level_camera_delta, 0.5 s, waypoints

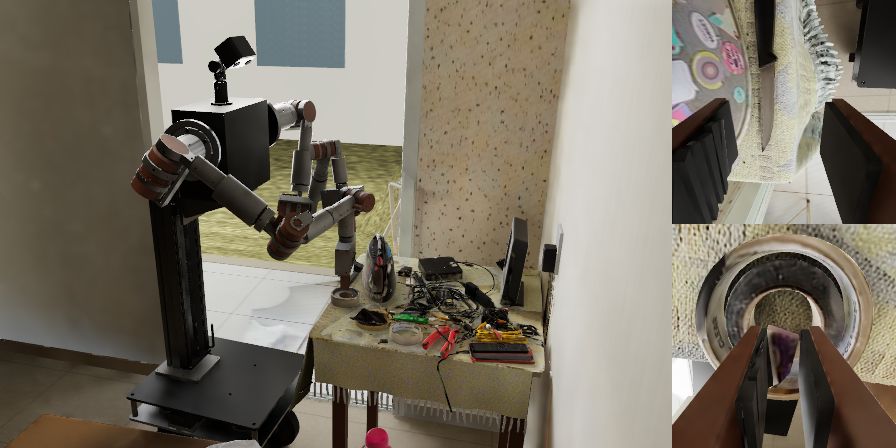R 29 815 1694, -1 100 1, -15 1 -99, 12. L 39 729 1945, 14 98 -15, -93 18 33, 36. Camera 876, 0 34 94, 100 0 0

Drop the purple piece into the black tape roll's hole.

R500504502500500500494 L500500500500500500499
